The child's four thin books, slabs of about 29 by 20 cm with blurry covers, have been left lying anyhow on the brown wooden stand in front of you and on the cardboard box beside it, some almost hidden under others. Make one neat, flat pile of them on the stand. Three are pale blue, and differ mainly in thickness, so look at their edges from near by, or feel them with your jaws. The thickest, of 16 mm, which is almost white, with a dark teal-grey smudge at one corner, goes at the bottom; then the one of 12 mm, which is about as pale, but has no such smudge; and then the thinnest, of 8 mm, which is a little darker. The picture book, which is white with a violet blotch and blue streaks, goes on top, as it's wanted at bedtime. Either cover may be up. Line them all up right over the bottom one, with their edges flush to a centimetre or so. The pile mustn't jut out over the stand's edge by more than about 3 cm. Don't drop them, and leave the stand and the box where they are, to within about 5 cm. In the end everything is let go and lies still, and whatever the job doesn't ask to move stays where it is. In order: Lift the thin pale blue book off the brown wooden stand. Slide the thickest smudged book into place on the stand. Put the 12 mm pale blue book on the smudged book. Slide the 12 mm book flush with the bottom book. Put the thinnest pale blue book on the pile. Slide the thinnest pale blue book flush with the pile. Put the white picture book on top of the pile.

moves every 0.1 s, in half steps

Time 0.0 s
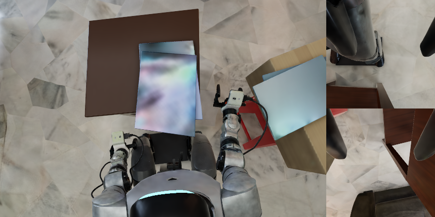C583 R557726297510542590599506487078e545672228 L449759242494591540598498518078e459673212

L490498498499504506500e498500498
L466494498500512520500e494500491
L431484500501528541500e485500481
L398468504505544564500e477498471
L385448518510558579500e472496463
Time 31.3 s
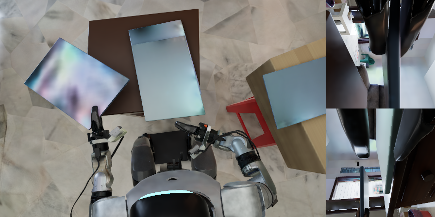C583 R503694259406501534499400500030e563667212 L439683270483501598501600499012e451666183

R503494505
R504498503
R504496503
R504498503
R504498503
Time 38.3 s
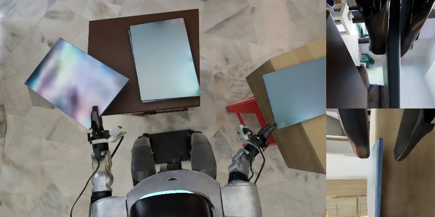C583 R592713258567510573506401508030e547672201 L439683270483501598501600499012e451666183

R568502563500504502500e542500574
R540504525499506504500e521498540
R514508502499504504500
R502504498
hold
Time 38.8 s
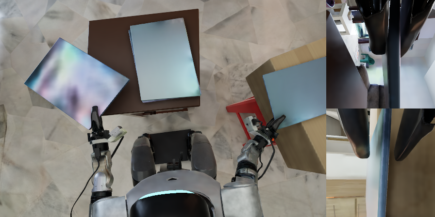C583 R600714266568512572507401509030e553672210 L439683270483501598501600499012e451666183

R501498504
R501498504
R501498504
hold
hold
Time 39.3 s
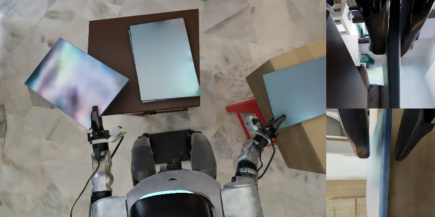C583 R600714266568511572507401508030e553672210 L439683270483501598501600499012e451666183

hold
hold
R500500500500500500470
R500500500500500500470
R500500500500500500483
R496512497493500505490
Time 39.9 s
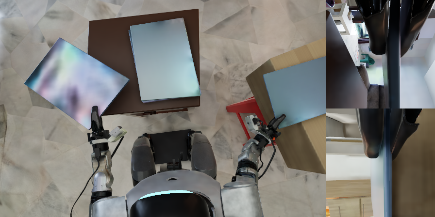C583 R601712267568507573505400505010e553672210 L439683270483501598501600499012e451666183

R496512497493500505491
R497512495495500505491
R495482493505500495491
R495452493513500486491
R497454495513500486491
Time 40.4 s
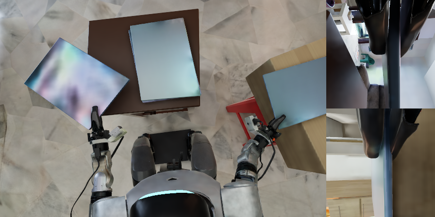C583 R600710266568507573505400504009e552672208 L439683270483501598501600499012e451666183

R502462502512500490491
R501478504507500493492
R501478504507500493492
R502480502507500493492
R502480502507500493492
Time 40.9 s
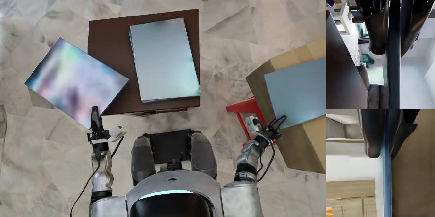C583 R600709266569506572504400504008e552672206 L439683270483501598501600499012e451666183

R502480502507500493492
R503482505507500493492
R503482505505500493492
R503484505505500495492
R503490507
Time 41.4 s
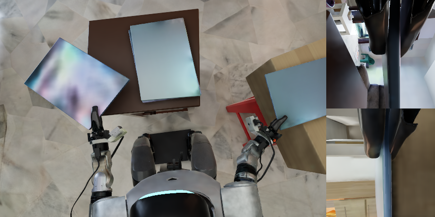C583 R600707265569503572502400502008e552672206 L439683270483501598501600499012e451666183

R501494504
R502496502
hold
hold
R489492516502490500492e504498501
R449476556508464501492e509496497
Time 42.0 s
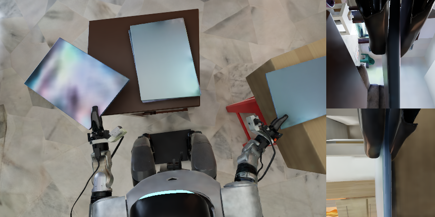C583 R600706267567501574501400501008e552672206 L439683270483501598501600499012e451666183

R387454602512428502492e516494493
R307438626513392504492e520490489
R237432610509368504492e523488486
R302456562506406503492e514492490
R280464518500402502492e514492490
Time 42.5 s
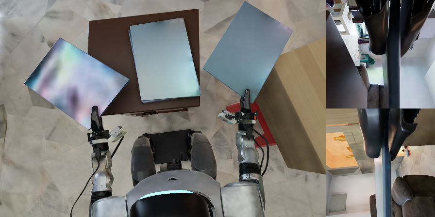C583 R561694287501495600504400495008e557669204 L439683270483501598501600499012e451666183

R267470473494396497492e514490488
R231466434493376493492e519486485
R258474410492388497492e512490490
R349484423494430497492e508494491
R430492459498470502492e501498494
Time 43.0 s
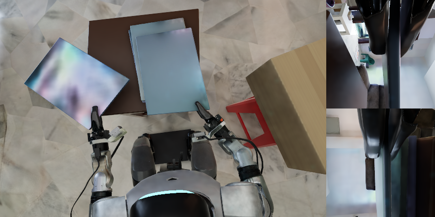C583 R519689275435502576498400501008e560667202 L439683270483501598501600499012e451666183

R472492485499490506492
R490494498499500506492
R494492501499502506492
R494492501499502508492
R494492501499502508492
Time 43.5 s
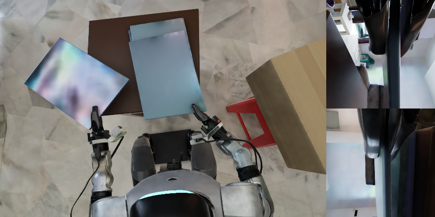C583 R517689273433502574497400501008e561667202 L439683270483501598501600499012e451666183

R498494502499502506492
R500496502
hold
hold
hold
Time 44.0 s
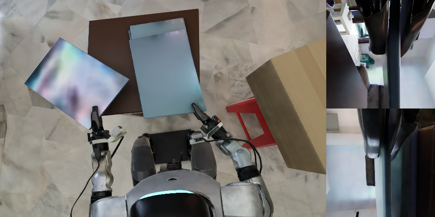C583 R517688274434501575500400501008e560667202 L439683270483501598501600499012e451666183

hold
R498524500
R498550500
R498552500
R500542498
R500520498
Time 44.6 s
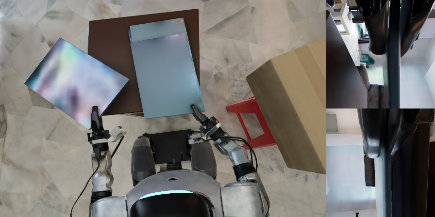C583 R517695274434501575500400501008e559669204 L439683270483501598501600499012e451666183

R500514500
R500510500
R498508498
R498508498498500498522
R498508498498500498522
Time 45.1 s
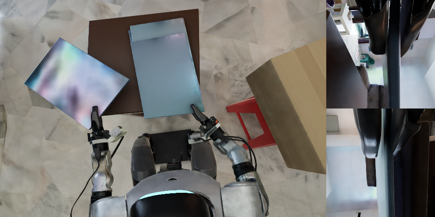C583 R516695274434498575502400499020e558669205 L439683270483501598501600499012e451666183

R500510498496500497517
R500514498495498495500
R500514498497498495500
R500510498
R501506496
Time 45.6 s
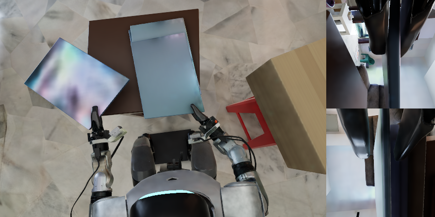C583 R516696274434500575500400500029e558669205 L439683270483501598501600499012e451666183

R485500481500486500500
R470498462500472500500
R458498450500462500500
R454494447500462500500
R468496464500474502500
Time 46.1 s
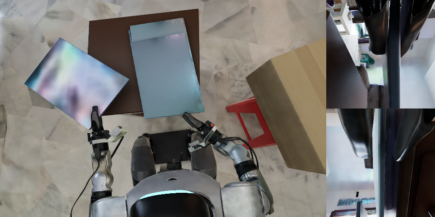C583 R510696266420501560499400501029e561668206 L439683270483501598501600499012e451666183

R471496468500476502500
R473496471500478502500
R475498469500478500500
R482498476500484500500
R481482493502490500500
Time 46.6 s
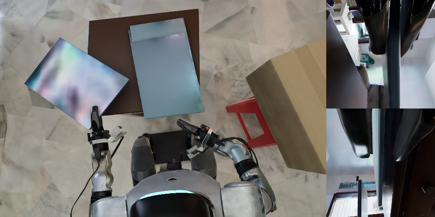C583 R505696260412501548499400501029e562668207 L439683270483501598501600499012e451666183

R477466506
R482470511
R494480509
R499494504
R501494504
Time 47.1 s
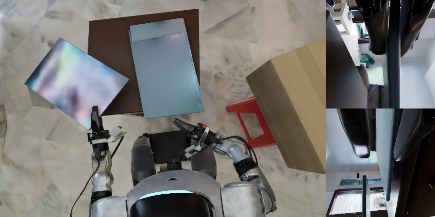C583 R502692261411501546499400500029e562668208 L439683270483501598501600499012e451666183

R501496504
R501496504
R502496502
hold
hold
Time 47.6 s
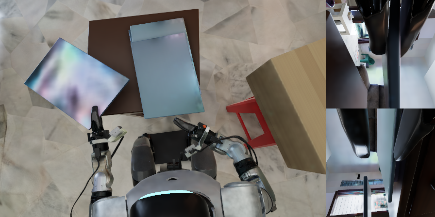C583 R503692262412500547500400500029e562668208 L439683270483501598501600499012e451666183

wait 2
R507502507
R515500517
R508502536500508500500
R499500553500518500500
R492502557500522500500
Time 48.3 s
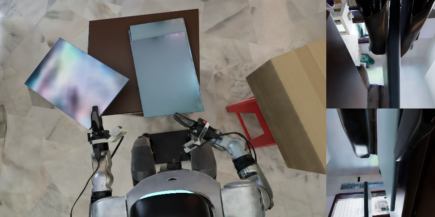C583 R502691267414500551501400501029e560669210 L439683270483501598501600499012e451666183

R494502556500522498500
R498502548500518498500
R500502533500512498500
R501502527500510498500
R497500526502508498500
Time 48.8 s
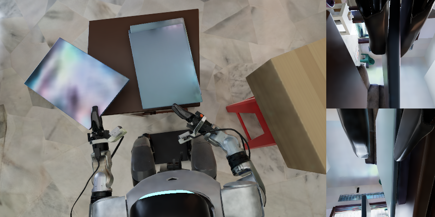C583 R501692274419500559501400502029e556671212 L439683270483501598501600499012e451666183

R497498528502508498500
R497500526502508498500
R498500522502508498500
R498500524502508498500
R498498522502508498500
